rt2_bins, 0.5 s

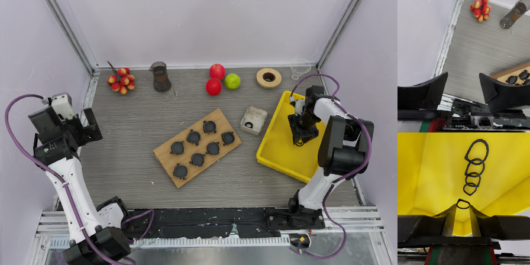R 300 -379 50, 14 -2 -99, 13 -99 4, 36. L 235 406 253, 75 19 -63, 29 -96 5, 84. Camera -173 15 951, 50 1 -87, -1 -100 -2

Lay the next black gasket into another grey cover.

0 103 225 161 124 116 209 165 128 128 128 128 128 128 0
